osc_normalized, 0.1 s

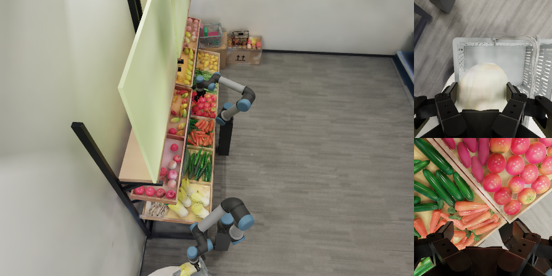R 303 -603 615, 0 -1 -100, -66 -75 1, 85. L 234 944 392, -8 13 -99, -52 84 15, 66. Camera 146 1296 2679, 2 -56 -83, -100 -5 1

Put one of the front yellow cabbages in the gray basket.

[0.000, 0.000, 0.000, 0.000, 0.000, 0.000, -1.00, 0.000, 0.000, 0.000, 0.000, 0.000, 0.000, 0.39]
